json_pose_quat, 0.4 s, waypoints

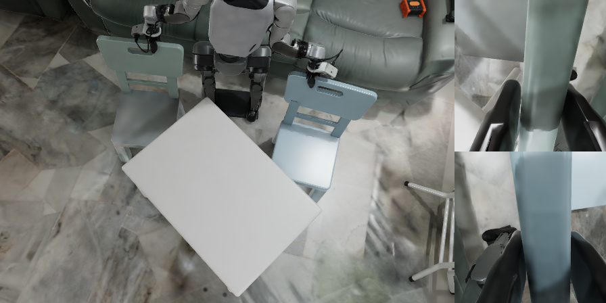R -39 -324 632, -22 -14 -97, -94 28 17, 29. L 45 360 640, -17 9 -98, 99 4 -17, 26. Camera -900 -3 2115, 33 0 -94, 10 -99 3
{"right": {"position": [-0.039, -0.324, 0.632], "rotation": [0.131, 0.600, -0.789, -0.008], "gripper": 0.029}, "left": {"position": [0.045, 0.360, 0.640], "rotation": [0.093, -0.692, -0.716, 0.026], "gripper": 0.026}}

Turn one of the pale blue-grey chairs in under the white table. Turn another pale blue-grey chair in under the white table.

{"right": {"position": [-0.053, -0.326, 0.636], "rotation": [0.145, 0.547, -0.824, -0.017], "gripper": 0.000}, "left": {"position": [0.042, 0.366, 0.644], "rotation": [0.103, -0.617, -0.780, 0.028], "gripper": 0.000}}
